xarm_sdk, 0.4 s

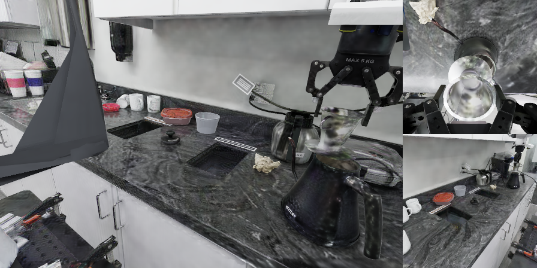R 463 -493 244, 1 1 -100, 3 -100 -1, 73. Camera 10 -465 335, 80 48 -36, 54 -84 7
arm.set_servo_cartesian([463.1, -492.9, 243.7, -179.4, -0.5, 1.4])
arm.set_gripper_position(700)

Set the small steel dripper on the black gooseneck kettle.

arm.set_servo_cartesian([466.4, -511.7, 248.4, -179.7, -0.1, 0.7])
arm.set_gripper_position(317)
